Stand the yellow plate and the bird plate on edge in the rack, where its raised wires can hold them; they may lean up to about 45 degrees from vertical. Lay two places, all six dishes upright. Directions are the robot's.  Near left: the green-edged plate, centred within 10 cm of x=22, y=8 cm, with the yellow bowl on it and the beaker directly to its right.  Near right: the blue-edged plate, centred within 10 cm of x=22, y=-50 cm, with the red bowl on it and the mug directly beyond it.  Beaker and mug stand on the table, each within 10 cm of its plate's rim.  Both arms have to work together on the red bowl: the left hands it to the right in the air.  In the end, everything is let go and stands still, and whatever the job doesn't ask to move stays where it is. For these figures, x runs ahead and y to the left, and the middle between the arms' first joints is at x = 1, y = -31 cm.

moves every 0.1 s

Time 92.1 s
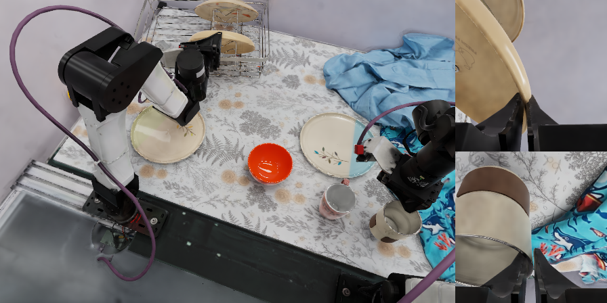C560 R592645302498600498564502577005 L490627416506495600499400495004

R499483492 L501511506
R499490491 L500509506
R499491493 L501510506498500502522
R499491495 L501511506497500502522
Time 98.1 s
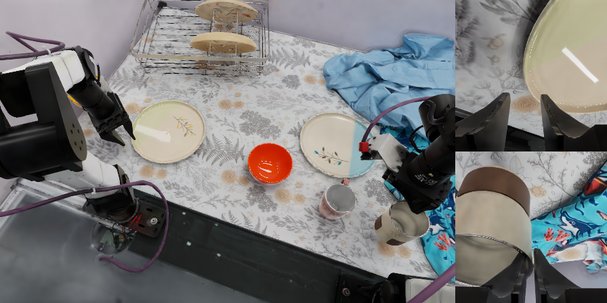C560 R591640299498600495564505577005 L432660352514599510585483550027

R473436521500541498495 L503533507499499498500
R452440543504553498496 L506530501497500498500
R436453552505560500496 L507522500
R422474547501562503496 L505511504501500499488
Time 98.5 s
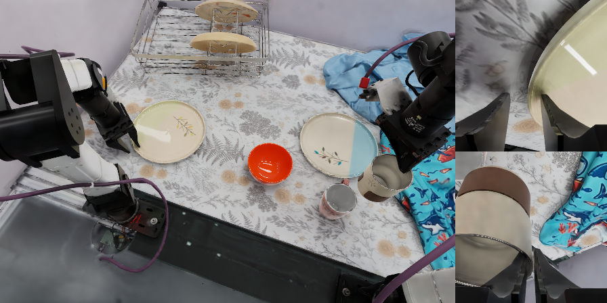C560 R578622317499600503589499546005 L433669352515599507584484551025

R416487545500564504496 L503506505501500499488
R411495540500564506496 L502505505501500500477
R407498538501563506496 L500506503500500501484
R404500533501561508496 L494503496499503502491
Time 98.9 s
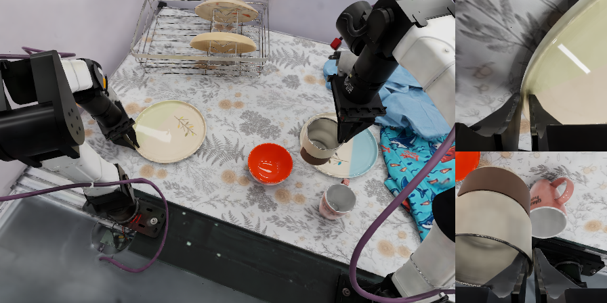C560 R554621330499600505600501503005 L434669353518598509583480551007

R402502531501559508496 L488498490498506502494
R401508525500557510495 L477496485499504502494
R401513523500554510496 L468494481500503502494
R403525520500548511496 L467501480499502504495
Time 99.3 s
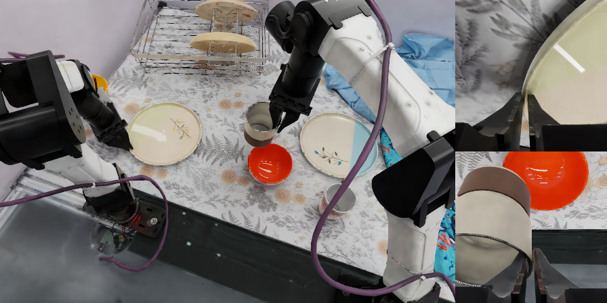C560 R520626340495600508588508453005 L429668351519598511582478553005

R404533521501543512495 L474507481498503504500
R422546515500534508496 L486509485497505503500
R438553512500527506496 L491507490497505503496
R464551507499519503496 L492507491497505503522
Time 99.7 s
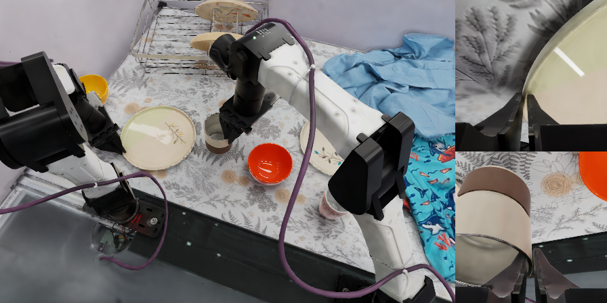C560 R498642341495600506572508431005 L426669349519598511581478554005

R483549501497513500496 L493507491497505504522
R494536500498509499496 L494495484494506502520
R497525502499506500496 L497481481492507499500
R498514502500504500496 L481465494498528506500
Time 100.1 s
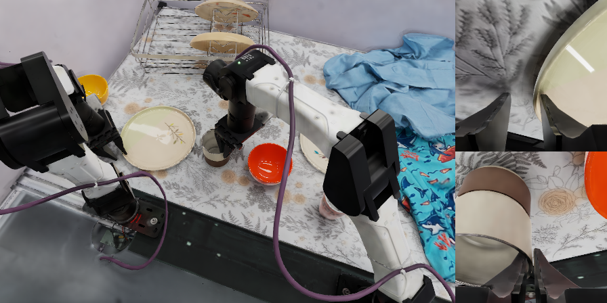C560 R497654339498600502567502426005 L425668345518598506585482550025

R500509502500503500496 L462451512505550515500
R499506501500503499525 L453449533511569520500
R499506501500503499525 L454454542511579522500
R502496497499502498523 L464464548506582523505
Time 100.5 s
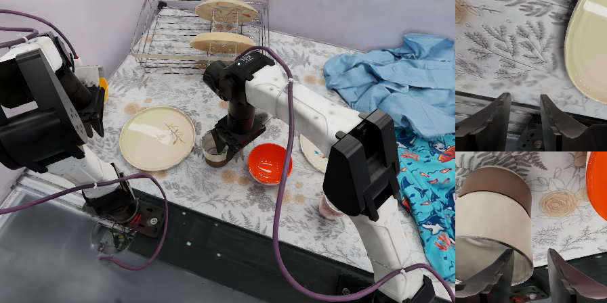C560 R497654339498600502567502426028 L412654356504599512600497494026

R506485495497502497500 L470472553502581523505
R522463497499505498500 L477478557501572522505
R537444500501508500500 L482480559501565520500
R564446492502512501500 L488487550502549516500
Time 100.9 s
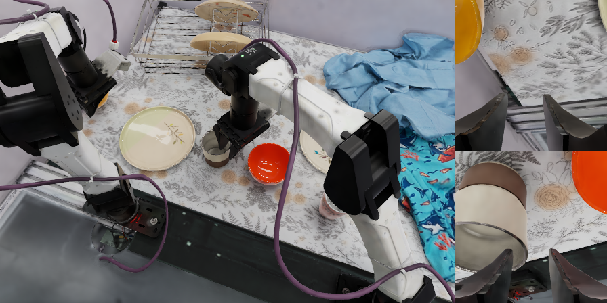C560 R501649339499600500565501424030 L407649371494599513573513433031

R584443489505516503500 L492492542502537512500
R592456472504516502500 L494498528502523508500
R583469467505515502500 L496499519501514505500
R558488470504510501500 L496497515502508504500
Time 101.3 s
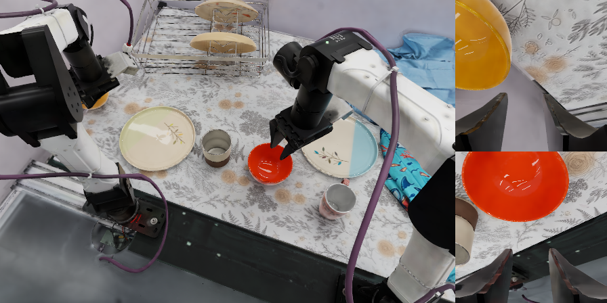C560 R527637332500600500551500414030 L406650377492599514555516418031

R540499476502507500500 L498496512502505502500
R518501490503503501500 L499495511502503502500
R509500498503502501500 L500496510502502501500
R503496503504501501500 L500496510502502501500
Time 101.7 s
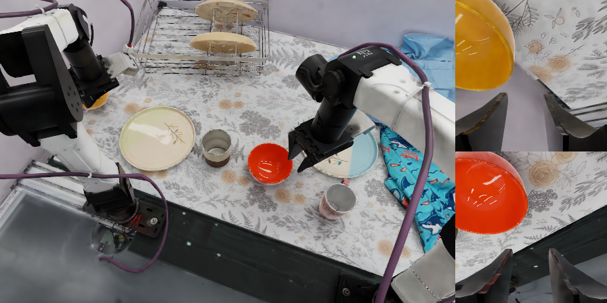C560 R536638324500600498547498412030 L405650377491599514552517416031

R502494503504501501500 L500496510502502501500
R503494502503501501500 L500495510
R503494501503501501500 L500495508
R503495500 L500497504
